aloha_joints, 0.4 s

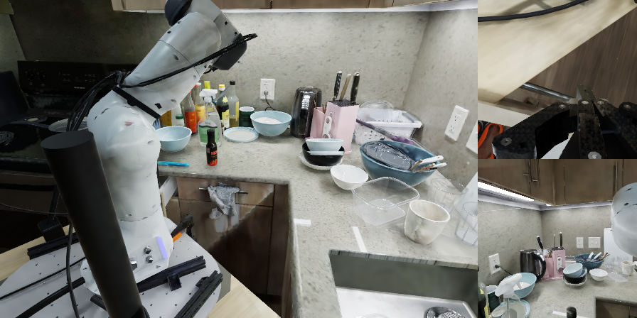R joints -12 48 68 -149 -41 140 37, 45 361 14, -45 -10 -89, -77 54 34, 1. Camera -192 -524 544, 64 61 -47, 69 -72 0
[-0.207, 0.836, 1.190, -2.593, -0.717, 2.443, 0.651, 0.01]

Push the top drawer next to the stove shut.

[0.060, 0.822, 1.008, -2.551, -0.868, 2.523, 0.715, 0.00]
